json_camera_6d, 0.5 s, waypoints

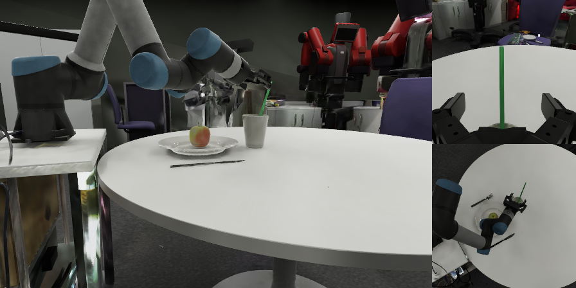R 134 -190 866, 59 20 78, 77 12 -62, 85. Camera 180, 0 -98 -19
{"arm": {"position": [0.134, -0.190, 0.866], "rotation": [0.219, -0.972, 0.083, 0.774, 0.121, -0.622], "gripper": 0.085}}

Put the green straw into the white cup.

{"arm": {"position": [0.102, -0.227, 0.809], "rotation": [0.222, -0.971, 0.093, 0.774, 0.118, -0.622], "gripper": 0.085}}
